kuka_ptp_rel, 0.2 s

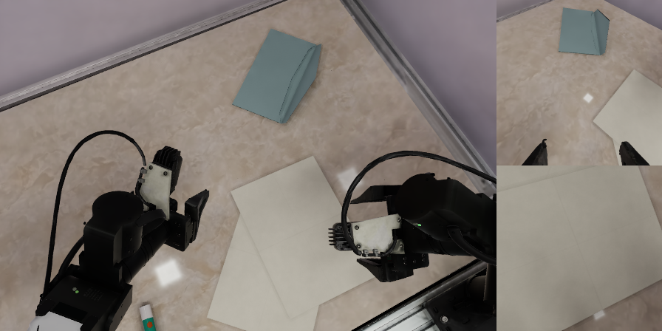R joints 44 55 42 -43 0 -28, 185 -225 143, 39 36 -85, 89 -37 25, 87. L joints -44 112 72 7 10 -5, 366 -7 139, 47 -71 -53, -77 -62 15, 56. Camera 147 1 766, 32 -17 -93, -45 -90 1

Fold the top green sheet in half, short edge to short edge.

R: PTP_REL {A1 3.08, A2 4.13, A3 2.03, A4 -2.07, A5 0.09, A6 -0.21}
R: GRIP(85.6)
L: PTP_REL {A1 -1.02, A2 5.09, A3 6.99, A4 -3.34, A5 2.55, A6 2.09}
L: GRIP(54.9)
